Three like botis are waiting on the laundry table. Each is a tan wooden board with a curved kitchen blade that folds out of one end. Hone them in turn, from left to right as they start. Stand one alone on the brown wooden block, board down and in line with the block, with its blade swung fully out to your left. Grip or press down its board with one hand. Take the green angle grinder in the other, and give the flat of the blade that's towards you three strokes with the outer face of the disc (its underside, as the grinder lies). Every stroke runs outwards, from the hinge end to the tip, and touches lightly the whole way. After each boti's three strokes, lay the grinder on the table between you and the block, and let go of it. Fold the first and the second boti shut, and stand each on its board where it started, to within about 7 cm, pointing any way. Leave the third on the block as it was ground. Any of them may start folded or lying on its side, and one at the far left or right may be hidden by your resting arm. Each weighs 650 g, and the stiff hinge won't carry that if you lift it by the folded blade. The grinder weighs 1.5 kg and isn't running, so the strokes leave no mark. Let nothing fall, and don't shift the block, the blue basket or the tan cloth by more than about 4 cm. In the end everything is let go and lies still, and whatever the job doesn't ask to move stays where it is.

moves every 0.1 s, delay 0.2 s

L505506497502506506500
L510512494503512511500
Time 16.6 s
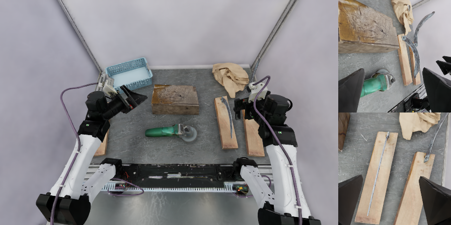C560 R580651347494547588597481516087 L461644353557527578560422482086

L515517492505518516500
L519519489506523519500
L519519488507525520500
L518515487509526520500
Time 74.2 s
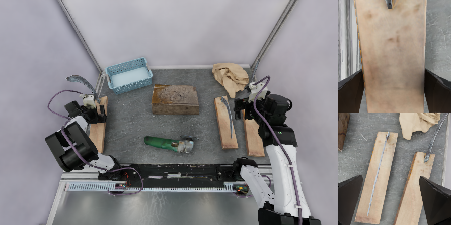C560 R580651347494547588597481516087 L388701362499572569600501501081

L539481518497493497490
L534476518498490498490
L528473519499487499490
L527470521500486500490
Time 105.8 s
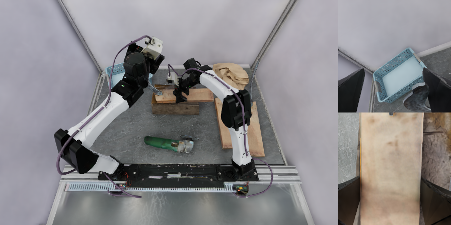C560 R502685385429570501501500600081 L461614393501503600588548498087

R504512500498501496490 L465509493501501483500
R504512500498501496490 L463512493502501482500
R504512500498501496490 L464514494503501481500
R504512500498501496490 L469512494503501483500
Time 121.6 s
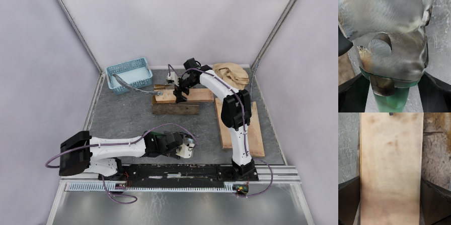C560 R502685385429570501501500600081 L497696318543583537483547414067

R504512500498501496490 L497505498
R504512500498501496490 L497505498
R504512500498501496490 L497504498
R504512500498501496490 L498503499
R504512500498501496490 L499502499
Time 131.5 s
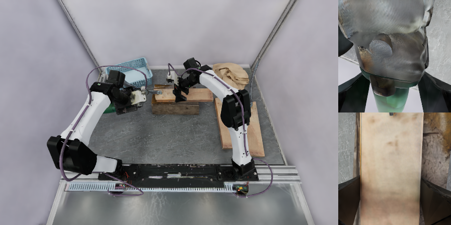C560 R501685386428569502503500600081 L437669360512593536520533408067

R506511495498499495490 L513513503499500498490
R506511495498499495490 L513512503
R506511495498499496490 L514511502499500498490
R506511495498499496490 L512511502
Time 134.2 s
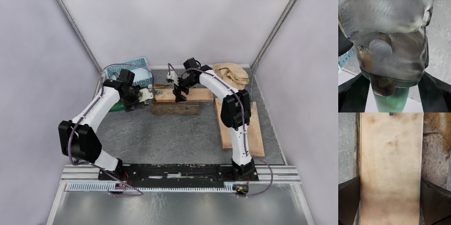C560 R501685386428569502503500600081 L441676367513594533520530407067

R506511495498499495490 L455464507506500510490
R506511495498499495490 L453458506507500511490
R506511495498498496490 L452453506507501512490
R506511494498498496490 L453446504508501513490
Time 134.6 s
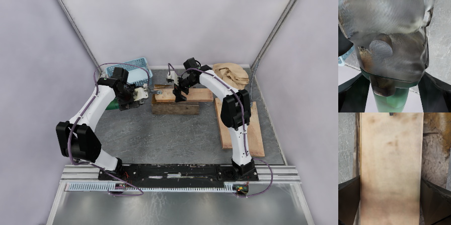C560 R501685387428569503503500600081 L433673368510594532518530406067

R506511494498498496490 L454441503507502513490
R506511494498498496490 L457437502508502513490
R506511493498498495490 L459435502509502512490
R506511493498498495490 L463435502509503509490
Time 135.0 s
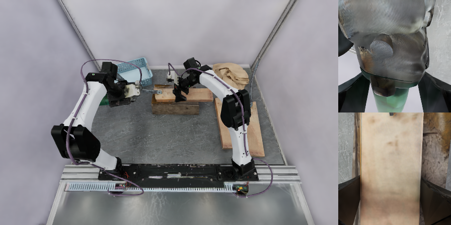C560 R501685387428569503504500600081 L421661369503594535514534407067

R506511493498497495490 L467437503509504506490
R506511492498497495490 L471437502509504505490
R506511492498497495490 L476439502508505504490
R506511492498497496490 L482440506510505503490
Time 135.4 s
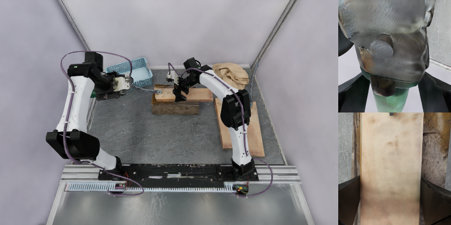C560 R501685387428569503504500600081 L412645370500591541512541409067

R506511492498497495490 L485440509512505503490
R506511491498497495490 L491457497510504502490
R506511491498497495490 L495472484507503502490
R506511491498497495490 L500498480505501502490
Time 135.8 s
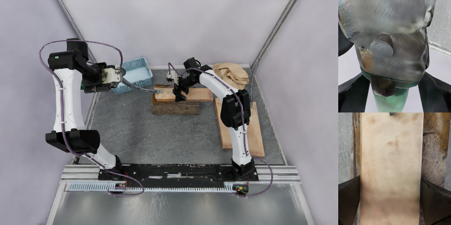C560 R501685387428569504505500600081 L408633370499589545509545411067

R506511491498497495490 L504513477504498502490
R506511491498497495490 L505511481505498502490
R506511491498497495490 L506510490506497502490
R506511491498497495490 L507509503509496503490
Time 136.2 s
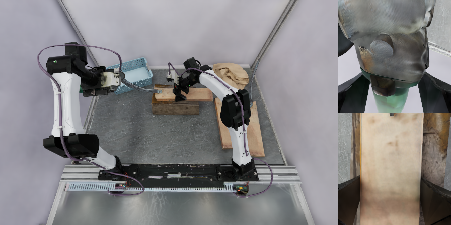C560 R501685387428569504504500600081 L409641362500592538511538408067

R506511491498497495490 L509515508508496503490
R506511491498497495490 L514521506506495501490
R506511491498497495490 L516523505505495500490
R506511491498497495490 L516520505505495500490
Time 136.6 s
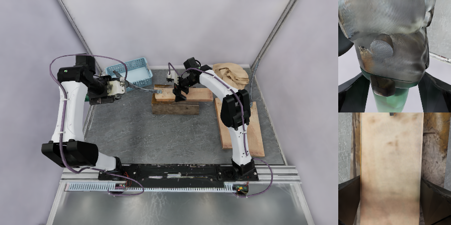C560 R501685388428569503504500600081 L414652361500594535513535407067

R506511491498497495490 L519518504506495498490
R506511491498497495490 L522516504507495496490
R506511491498497495490 L523515503507495495490
R506511491498497495490 L527514503506495493490
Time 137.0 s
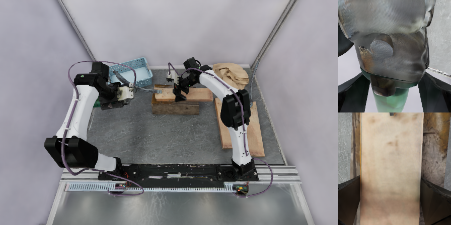C560 R501685388428569503504500600081 L422663361503594533516532407067

R506511491498497495490 L530512503505496492490
R506511491498497495490 L530509505505496492490
R506511491498497495490 L525504504505497493490
R506511491498497495490 L521501504504498494490
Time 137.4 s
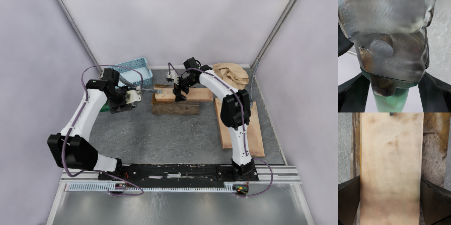C560 R501685388428569503504500600081 L430670361507594533519531407067

R506511491498497495490 L518500504503499496490
R506511491498497495490 L516501504502500497490
R506511491498497495490 L515502503
R506511491498497495490 L513504503500500498490
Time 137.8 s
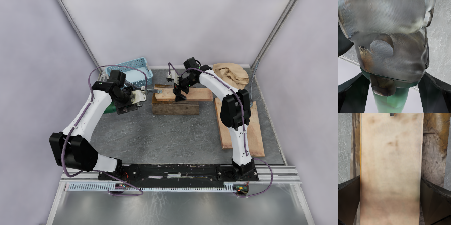C560 R501685388428569503504500600081 L435671361511593534521532408067

R506511491498497495490 L511505503499500498490
R506511491498497495490 L510506503
R506511491498497495490 L510506503499501498490
R506511491498497495490 L511505503
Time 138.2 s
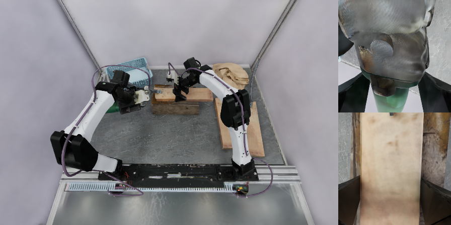C560 R501685388428569503504500600081 L439672362512593534521531407067

R506511491498497495490 L509503503
R506511491498497495490 L506502502
R506511491498497495490 L504502501
R506511491498497495490 L502502500
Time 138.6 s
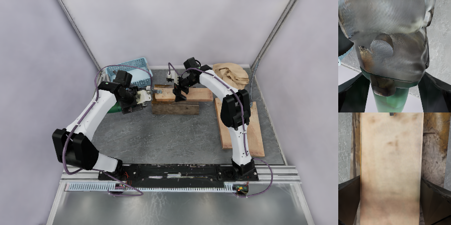C560 R501685388428569503504500600081 L441672362513593534521531407067

R506511491498497495490 L502502500
R506511491498497495490 L502502500
R506511491498497495490 L502502500
R506511491498497495490 L502502500
R506511491498497495490
R506511491498497495490
R506511491498497495490
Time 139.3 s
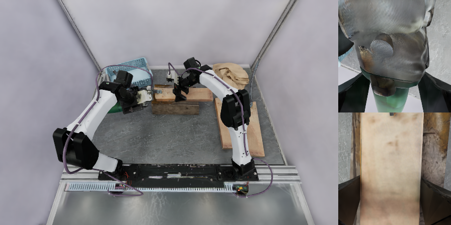C560 R501685388428569503504500600081 L441673363513593534521531407067

R506511491498497495490
R506511491498497495490
R506511491498497495490
R506511491498497495490 L499499510499500499490
R506511491498498495490 L499499521
R506511491498497495490 L498496528502498499490
R506511491498497495490 L497486534507497499490
R506511491498498495490 L492476529510497500490
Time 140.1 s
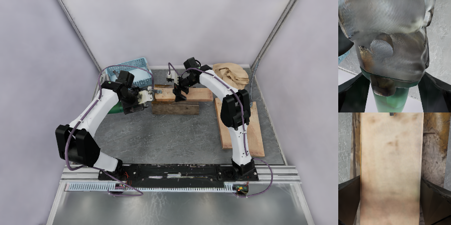C560 R501685388428569503504499600081 L443678365514595529520526406067

R506511490498497495490 L487471523511497501490
R506511491498497495490 L478470515509499503490
R506511491498497495490 L468471510507499506490
R506511490498497495490 L458466509507499508490
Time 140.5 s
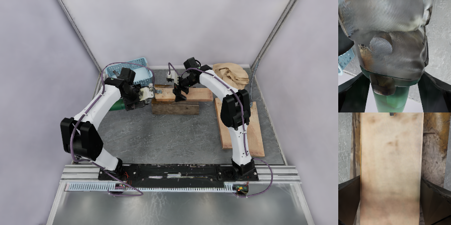C560 R501685388428569503504499600081 L442677369514594532520528406067

R506511491498497495490 L452461507507499510490
R506511491498497495490 L449454506508499512490
R506511490498497495490 L448449506508500513490
R506511490498497495490 L450442504508500514490
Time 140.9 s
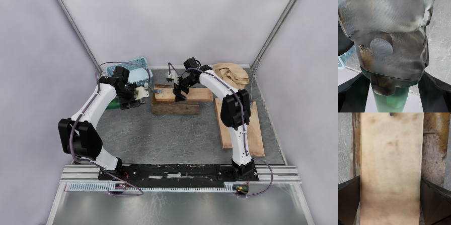C560 R501685388428569503504500600081 L434674370511594531519528406067

R507511490498497495490 L451437503508501514490
R507511490498497495490 L453434502509501514490
R507511490498497495490 L455433502510501513490
R507511489498497495490 L459433502510502510490
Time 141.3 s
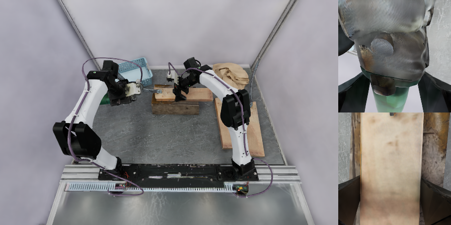C560 R501685388427569504505500600081 L423663371505594533515532407067

R506511489498497495490 L463433502511502507490
R507511489498497495490 L468433502511503506490
R507511489498497495490 L472435502510504505490
R507511488497496495490 L478436505512504504490
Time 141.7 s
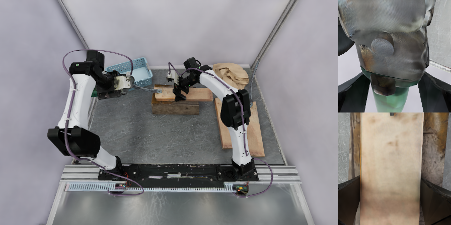C560 R501685388427569504505499600081 L413646371501592540512540409067

R507511488497496495490 L482437508513504504490
R507511487497496495490 L488453496511503503490
R507511487497496495490 L492468483508502503490
R506511487497496495490 L499490473505501502490
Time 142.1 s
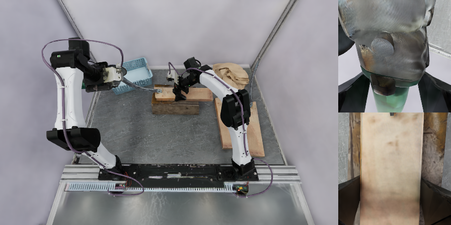C560 R501685388427569504505499600081 L409633372500590544510544411067

R507511487497496495490 L505502464503500501490
R507511487497496494490 L510507458502499501490
R507511487497496494490 L518503465504499500490
R507511487497496494490 L525500476506499500490
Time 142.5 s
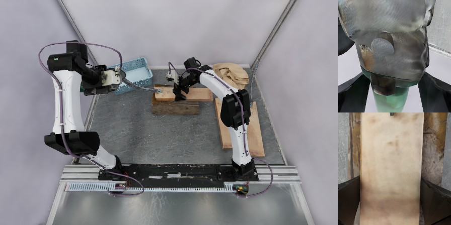C560 R501685389427568504505499600081 L410640363501593538511538408067

R507511487497496494490 L531501484506499499490
R507511487497497494490 L522499493506499499490
R507511487497496494490 L521503493505498499490
R507511487497496494490 L521506493506497499490
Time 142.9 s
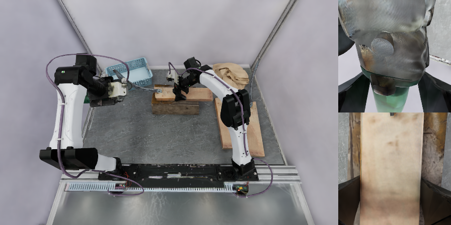C560 R501685389427568504505499600081 L421644354505593535509535407067

R507511487497497494490 L527509490506498500490
R507511487497497494490 L534511487505500498490
R507511487497497494490 L534511488505499498490
R507511487497497494490 L531511490506498498490
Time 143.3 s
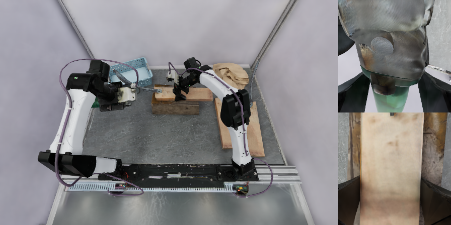C560 R501685389427568504505499600081 L431651350508594534507534406067

R507511487497497494490 L518506495506496499490
R507511487497497494490 L517506496506496499490
R507511487497497494490 L518507497507496499490
R507511487497497494490 L525511495507497499490
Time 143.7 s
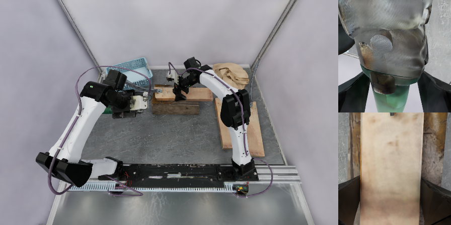C560 R501685389427568504505499600081 L441656346512594533505532406067

R507511487497497494490 L521508495506498499490
R507511487497497494490 L522508494505498498490
R507511487497497494490 L521509495506497498490
R507511487497497494490 L525512494506498498490
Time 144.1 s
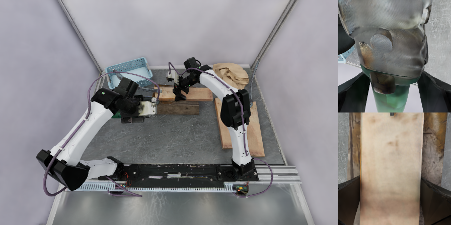C560 R501685389427568504505499600081 L450662343515593533503533406067

R507511487497497494490 L519508495505498499490
R507511487497497494490 L521508495505498498490
R507511487497497494490 L521509496506497498490
R507511487497497494490 L526514494506498498490
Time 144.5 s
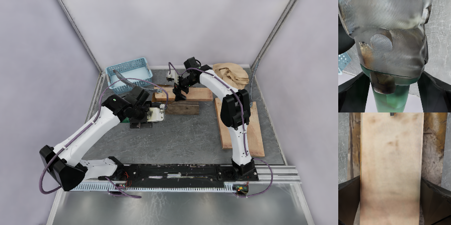C560 R501685389427568504505499600081 L459667339518593532502532405067

R507511487497497494490 L520511495505498499490
R507511487497497494490 L520512494504498499490
R507511487497497494490 L521512497505497499490
R507511487497497494490 L525518496505497499490
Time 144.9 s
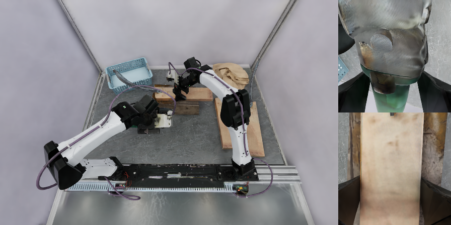C560 R501685389427568504505499600081 L469673334523592532500533406067

R507511487497497494490 L520515497505498500490
R507511487497497494490 L522518496504498500490
R507511487497497494490 L522517497505497499490
R507511487497497494490 L527520496506498499490
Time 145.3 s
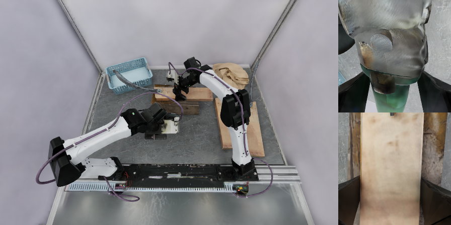C560 R501685389427568504505499600081 L476679330526591531498533406067

R507511487497497494490 L521515499506498499490
R507511487497497494490 L523516498505498499490
R507511487497497494490 L523516499506497498490
R507511487497497494490 L526517497507497498490
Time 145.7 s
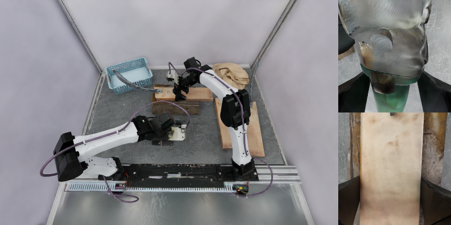C560 R501685389427568504504499600081 L486686325529591530496533406067

R507511487497497494490 L522515498506498499490
R507511487497497494490 L516514497505498500490
R507511487497497494490 L510511500506497501490
R507511487497497494490 L506510501506498502490
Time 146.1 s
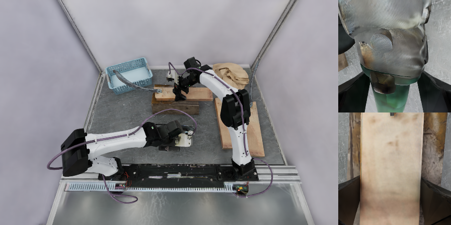C560 R501685389427568504504499600081 L493692320532590529494533406067

R507511487497497494490 L503509501506498503490
R507511487497497494490 L502508502506498504490
R507511487497497494490 L500506504506498503490
R507511487497497494490 L499504506506497503490
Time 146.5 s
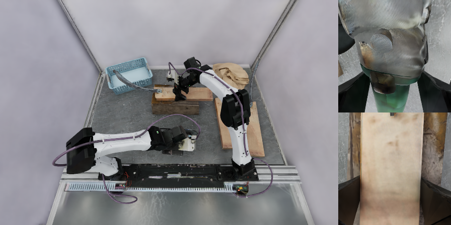C560 R501685389427568504504499600081 L496695317533590528493532406067

R507511486497497494490 L497504506506497503490
R507511487497497494490 L497504506506498504490
R507511487497498494490 L497504505506498504490
R507511488497498494490 L495503507506498504490
